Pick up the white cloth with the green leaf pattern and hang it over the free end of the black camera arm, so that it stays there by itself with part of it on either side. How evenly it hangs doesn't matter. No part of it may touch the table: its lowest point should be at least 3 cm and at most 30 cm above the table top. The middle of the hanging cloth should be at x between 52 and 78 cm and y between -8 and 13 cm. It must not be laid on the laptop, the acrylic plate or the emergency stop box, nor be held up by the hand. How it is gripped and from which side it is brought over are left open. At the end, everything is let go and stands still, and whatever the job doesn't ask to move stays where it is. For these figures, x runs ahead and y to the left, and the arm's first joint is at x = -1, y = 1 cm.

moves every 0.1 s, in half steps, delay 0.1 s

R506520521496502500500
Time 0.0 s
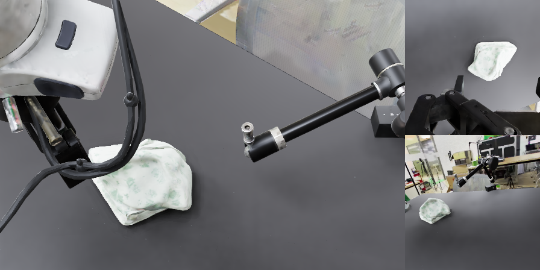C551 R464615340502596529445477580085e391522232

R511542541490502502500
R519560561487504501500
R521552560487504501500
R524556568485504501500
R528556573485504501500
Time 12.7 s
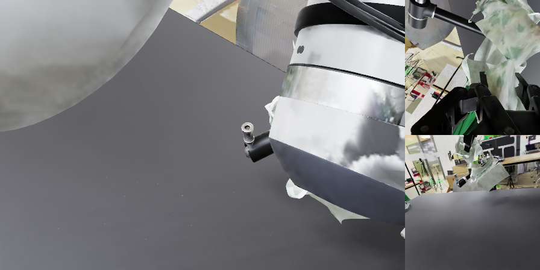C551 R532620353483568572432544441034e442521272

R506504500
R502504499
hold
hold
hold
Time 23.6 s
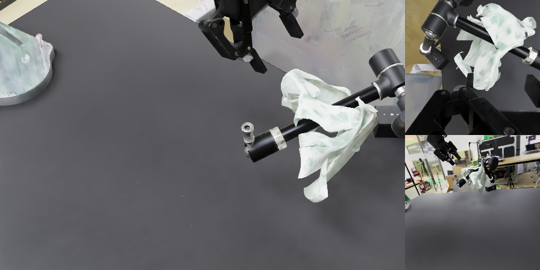C551 R527632390552583480430528434063e423538314

hold
hold
hold
hold
hold
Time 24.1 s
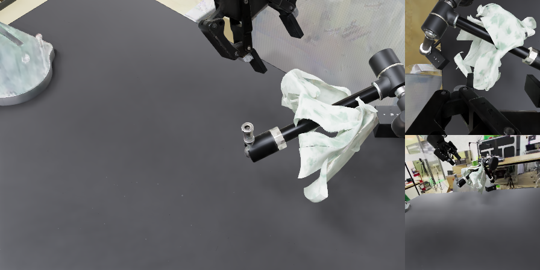C551 R527632390552583480430528434063e423538314

done
